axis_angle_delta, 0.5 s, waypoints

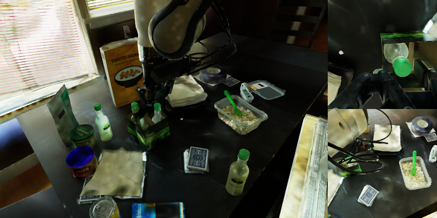R 552 88 162, 1 1 -100, 29 96 1, 43. Camera 203 501 549, 49 -63 -60, -81 -58 -5

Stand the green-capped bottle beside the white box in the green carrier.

position: -4.7 0.7 6.9; rotation: -0.11 0.73 0.67 0.4; gripper: 4.2
